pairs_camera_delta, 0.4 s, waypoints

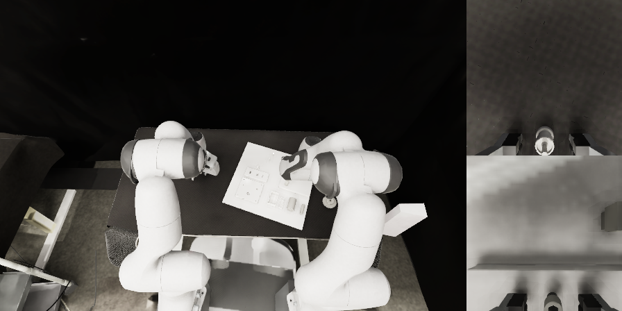R 321 102 1292, -1 57 82, 94 29 -19, 40. L -166 80 1325, -1 57 82, 94 29 -19, 38. Camera 1152, 1 -57 -82

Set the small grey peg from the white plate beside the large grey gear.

R: position x=+0 y=-1 z=+1 rotation rx=-0.5 ry=+0.5 rz=-0.3 grip=-40 | L: position x=+0 y=+0 z=+0 rotation rx=+0.0 ry=-0.1 rz=+0.0 grip=-1
